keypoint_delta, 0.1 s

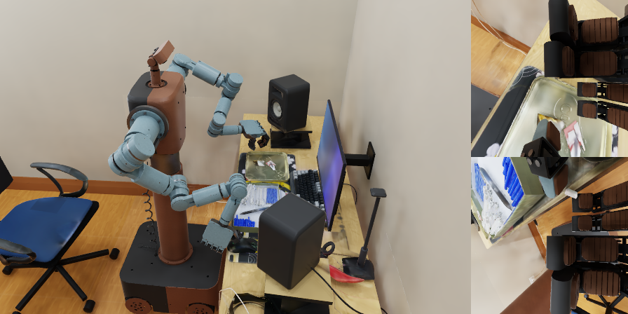R -38 1276 1264, 26 39 88, 74 -67 8, 22, tips -71 -78 103, -73 -108 109, -50 -119 108, -14 -82 62, 5 -92 53. L 110 1183 1828, -17 98 9, 69 6 72, 40, tips -73 77 106, -77 126 112, -53 137 111, -12 82 60, 8 92 54. Camera 1272, 0 56 83, 100 0 0

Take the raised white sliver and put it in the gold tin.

R500500499495502501502497502t500500500i500500500m500500500r500500500l500500500 L498503500502501503496499497t500501499i500499500m500499500r500500500l500500500
